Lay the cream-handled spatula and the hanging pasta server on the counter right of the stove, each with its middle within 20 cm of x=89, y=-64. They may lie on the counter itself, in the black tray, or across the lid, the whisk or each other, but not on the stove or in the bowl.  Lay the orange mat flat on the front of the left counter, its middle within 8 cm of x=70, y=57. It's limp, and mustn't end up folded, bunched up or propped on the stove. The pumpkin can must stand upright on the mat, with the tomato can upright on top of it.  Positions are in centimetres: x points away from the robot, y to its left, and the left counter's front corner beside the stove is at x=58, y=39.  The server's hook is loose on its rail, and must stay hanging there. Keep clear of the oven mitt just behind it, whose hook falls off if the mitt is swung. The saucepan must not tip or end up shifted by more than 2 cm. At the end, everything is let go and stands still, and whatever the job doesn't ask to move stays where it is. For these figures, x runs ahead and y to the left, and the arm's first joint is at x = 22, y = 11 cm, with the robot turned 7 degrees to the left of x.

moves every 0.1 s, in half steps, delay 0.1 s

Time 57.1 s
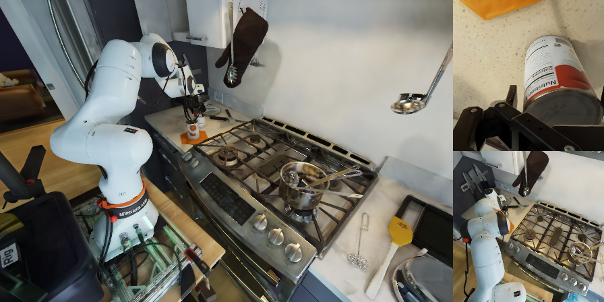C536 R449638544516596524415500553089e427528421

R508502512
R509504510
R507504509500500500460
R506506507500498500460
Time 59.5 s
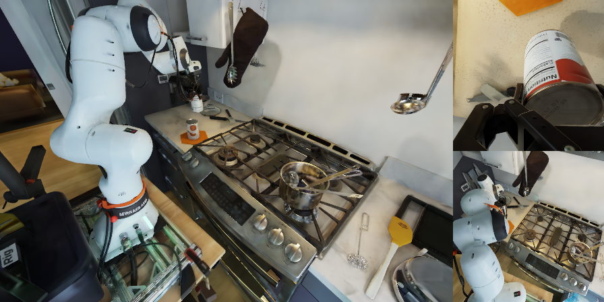C536 R449602532517595525415501553076e424505403

R494488489
R498498493
R503506499
R503508503
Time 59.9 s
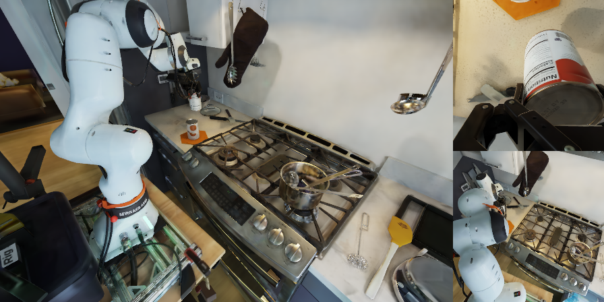C536 R448599530516595525415500553076e424503400

R504506506
R503502510
R503502510
R503502510
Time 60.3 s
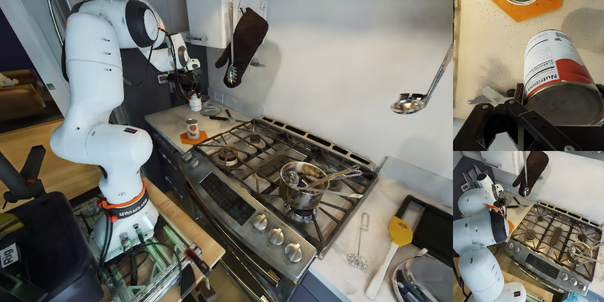C536 R448600529516596525415500553076e424503400

R501502509
R500502511
R500502511
R501500509
R501500509
R500500504
hold
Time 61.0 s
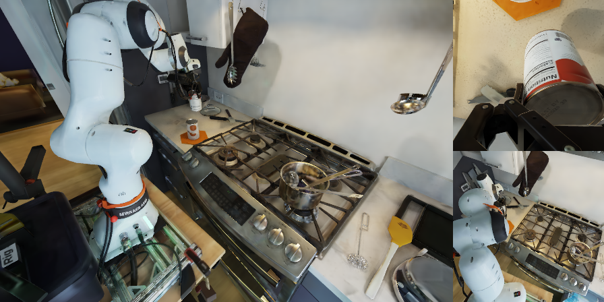C536 R448600530516595525415500553076e424503400

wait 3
R496500464
R492502431
R488502397
R483500370
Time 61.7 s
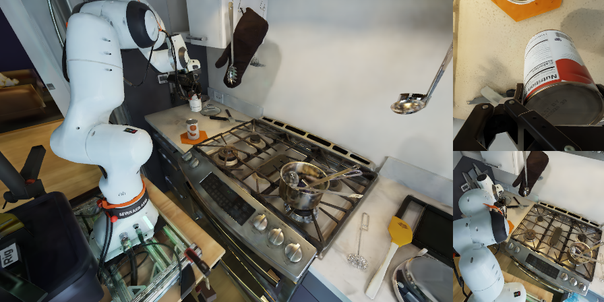C536 R448601528516596525415500553076e424502399

R482496356
R482494350
R488506375
R493520401
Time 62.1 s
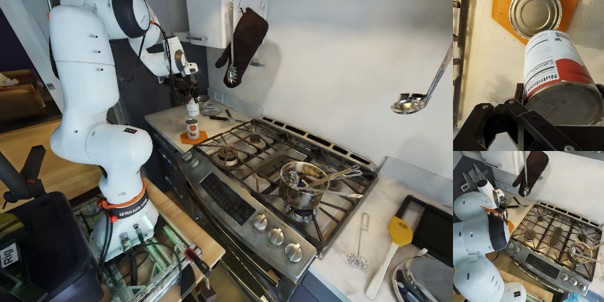C536 R445602512514596525415499552076e423496389

R498528433
R504532456
R506526472
R508518479
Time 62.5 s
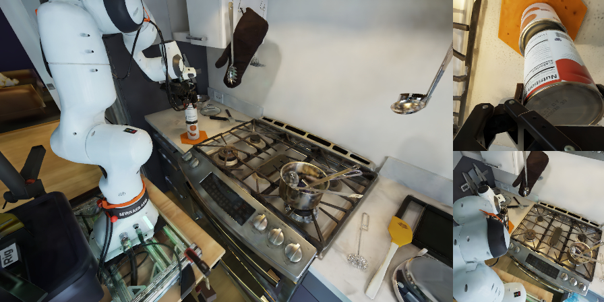C536 R444607506514596524415499552076e422493384

R508510486
R509506488
R509504488
R509502488
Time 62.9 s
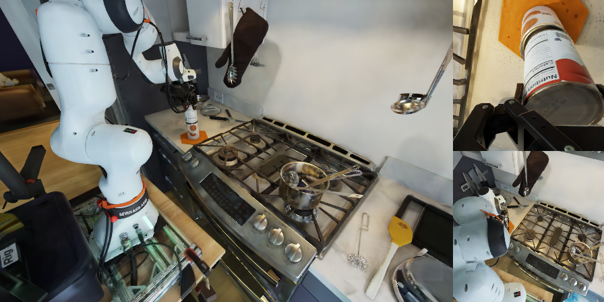C536 R444608505514596525415499552076e422493384

R509502488
R509502488
R506498489
R502498490
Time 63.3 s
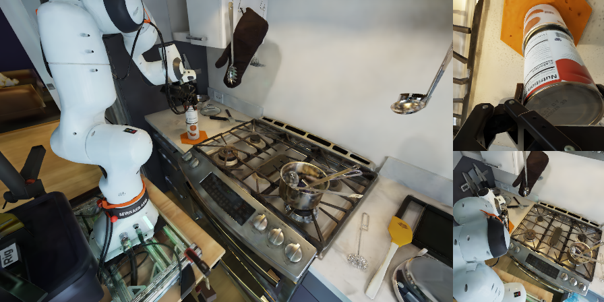C536 R445609505516595525415500553076e422493384

R499498491
R498498493
R497498497
R496498499
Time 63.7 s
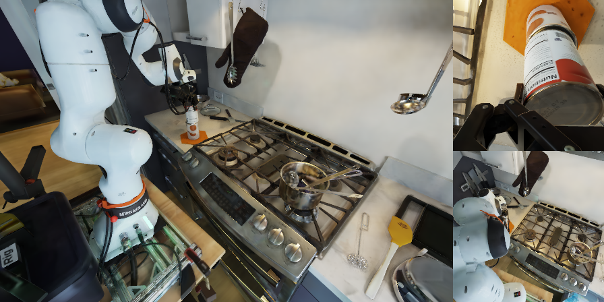C536 R445609504516595525415500553076e422493384

R497498501
hold
hold
hold
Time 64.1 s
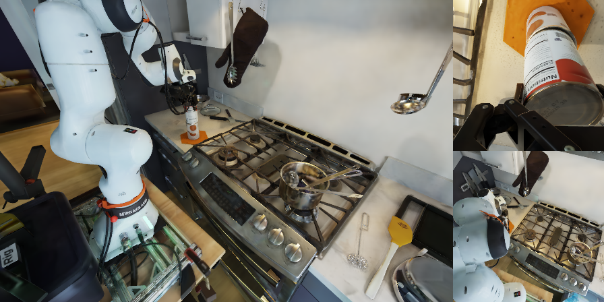C536 R445609503516595525415500553076e422493383

hold
R499498502500500500514
R499498502500500500514
R499498502500500500514
R500502500497500501507
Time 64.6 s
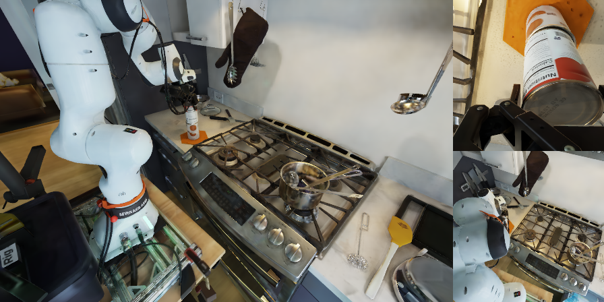C536 R445607504516595526415500553089e422493383

R501474498
R500442496
R506414489490488492489
R508396479487476484489
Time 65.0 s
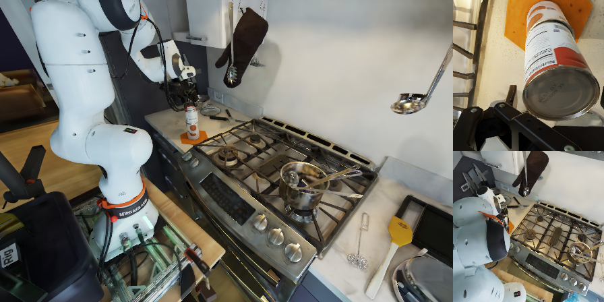C536 R446602504517595526415501553088e422492381

R515420467478458472474
R523452457474448462483
R528478455468440456468
R530494454465438452478
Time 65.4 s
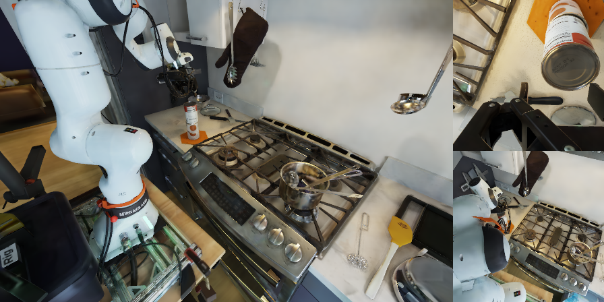C536 R449588500527594522409517536063e420489374

R530494454462438453487
R531490452460438453500
R533480453458440452500
R535472453459440450500
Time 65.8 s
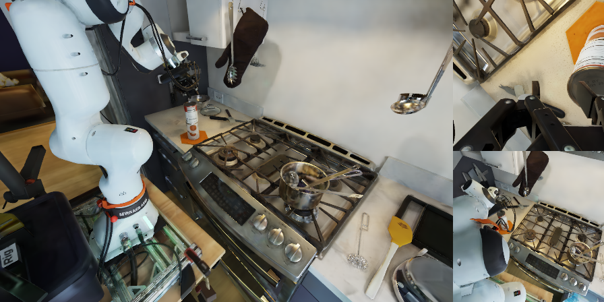C536 R456585494547587516412547500045e419488371

R536464456457442449500
R535458458455444449500
R536452460452446447500
R537446465452448447500
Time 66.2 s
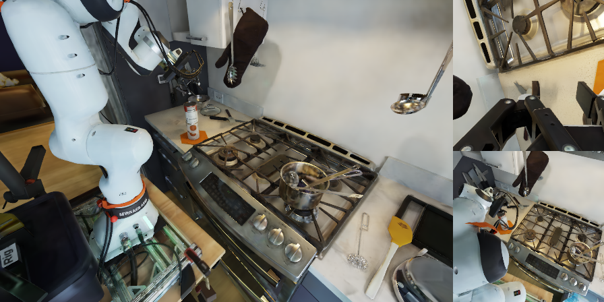C536 R463578489565575515432565467045e418487367

R539440472450452447500
R539436476448454446500
R537428482447458443500
R535424486447460443500
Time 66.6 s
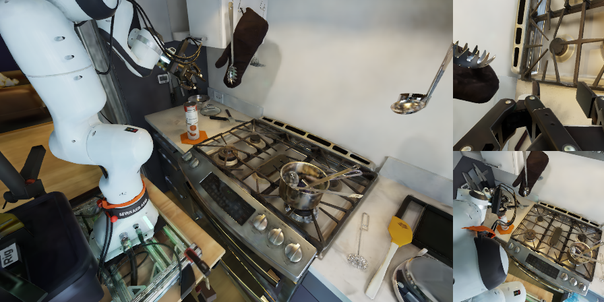C536 R470566486580557516463570439045e417486364

R535416492445462443500
R535412498444466440500
R535404505444470438500
R534402513444472438500
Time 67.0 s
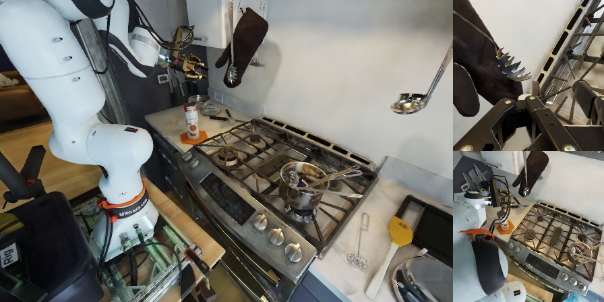C536 R477551487592534519495558419045e417486362

R531398520444476438500
R533394525443480436500
R532388534444484434500
R532384544447488433500
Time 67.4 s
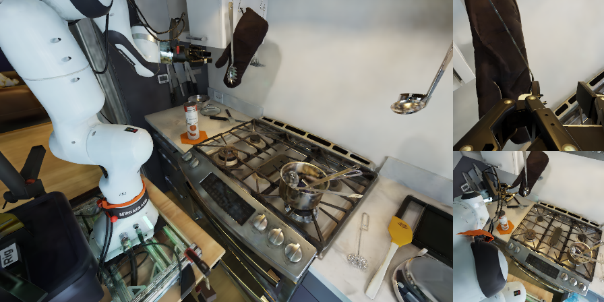C536 R482532490597507525521533408045e417486361

R529384552448492433500
R527386559450496434500
R522416555460498448500
R517444551467500462500
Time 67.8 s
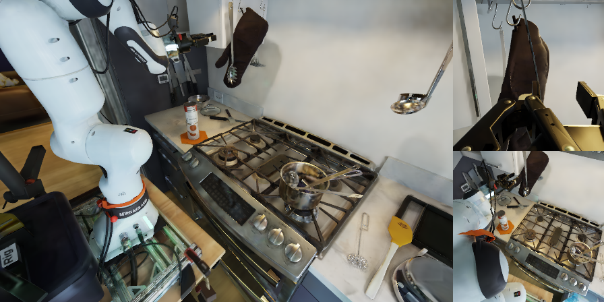C536 R486514494594483530531507405045e417486361

R511480538476502478500
R506500530485502488500
R503514525489502494500
R503518520493502497500
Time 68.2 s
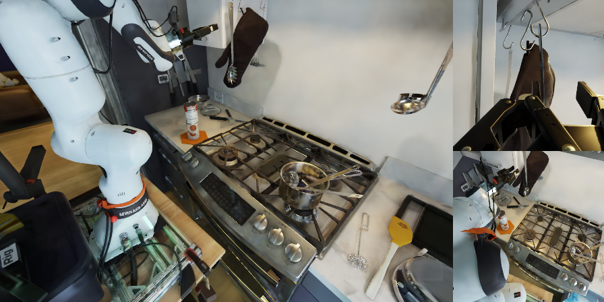C536 R487507497591474532532495405045e418486363

R504520519492502499500
R504518519492502499500
R504516517494502500500
R503512514
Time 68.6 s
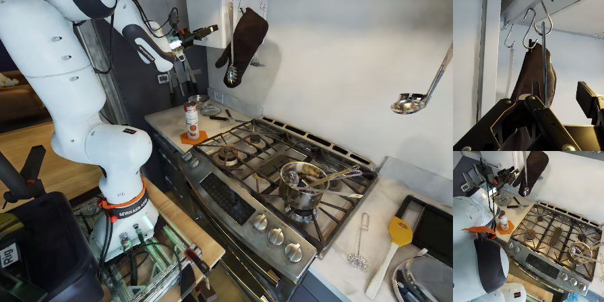C536 R487509499591474532531492405045e418487364

R502506507
hold
hold
R500498496
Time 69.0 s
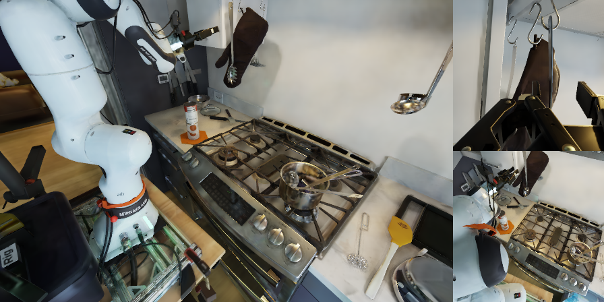C536 R488510501591474532531491405045e418487366

R500498496
R500500496
R500500496
R500500496
R500500496
R500500496
R500500496
R526498506
R554494516
R577490527500500500490
